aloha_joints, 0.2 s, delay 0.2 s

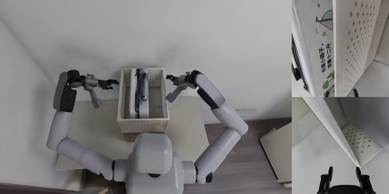R joints 111 42 -77 -88 -1 -12 80, 534 -105 489, 59 30 -75, 31 77 55, 55. L joints -118 65 88 -77 -25 -57 -80, 480 261 494, 41 -58 -71, -8 75 -66, 56. Camera -115 29 1286, 54 3 -84, 4 -100 -1
[-2.059, 1.131, 1.535, -1.339, -0.438, -0.986, -1.388, 0.80, 1.945, 0.741, -1.343, -1.532, -0.018, -0.206, 1.388, 0.78]

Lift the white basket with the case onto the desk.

[-2.507, 1.030, 1.898, -1.595, -0.272, -0.960, -1.390, 0.78, 2.360, 0.502, -1.807, -1.418, 0.170, -0.440, 1.390, 0.78]
